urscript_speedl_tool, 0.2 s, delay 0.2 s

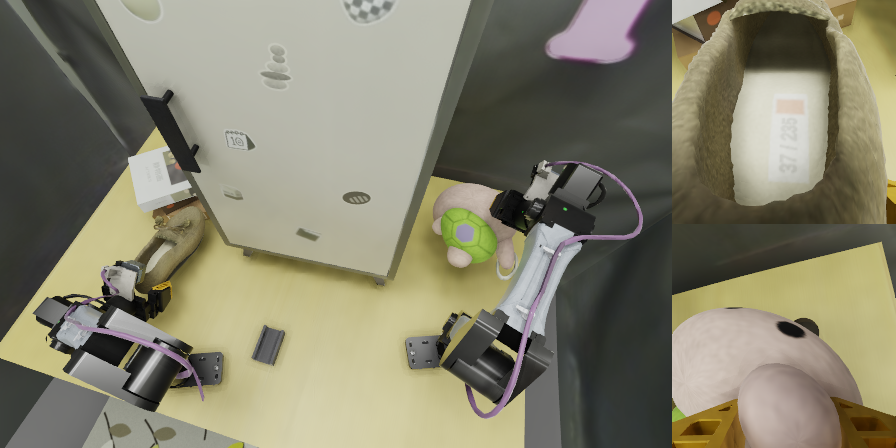R 371 668 424, 3 76 64, 91 25 -34, 35. L -435 803 317, 25 49 84, 95 5 -31, 73. Camera 889, 0 86 50, 100 0 0

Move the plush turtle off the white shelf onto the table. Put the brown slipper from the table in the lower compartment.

speedl(in_tool([-0.022, -0.049, -0.130, -0.23, 0.31, -0.12]), a=5) # right
rq_move(255) # right
speedl(in_tool([0.036, -0.006, -0.040, -0.02, -0.24, 0.34]), a=5) # left
rq_move(168) # left
